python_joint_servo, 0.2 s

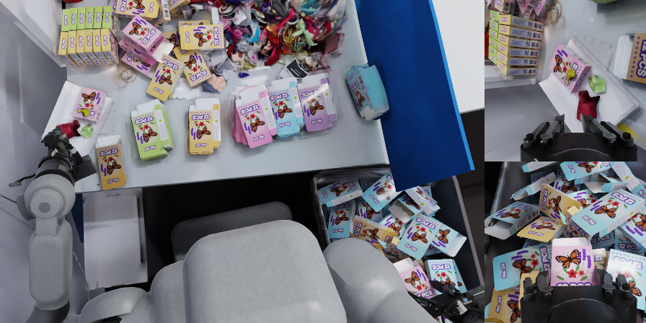R joints -21 -74 -99 122 51 18 -38, -104 -436 48, 32 16 -93, 13 -98 -12, 65. L joints 67 -47 -41 -127 52 26 74, 476 379 74, 70 12 -71, -70 -12 -71, 24. Camera 109 -29 1145, 17 -4 -98, -21 -98 0
right.servo_j([-0.362, -1.284, -1.725, 2.122, 0.882, 0.310, -0.671])
right.gripper.move(0.065)
left.servo_j([1.175, -0.818, -0.724, -2.215, 0.915, 0.452, 1.293])
left.gripper.move(0.024)

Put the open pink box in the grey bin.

right.servo_j([-0.343, -1.249, -1.732, 2.112, 0.884, 0.292, -0.646])
right.gripper.move(0.062)
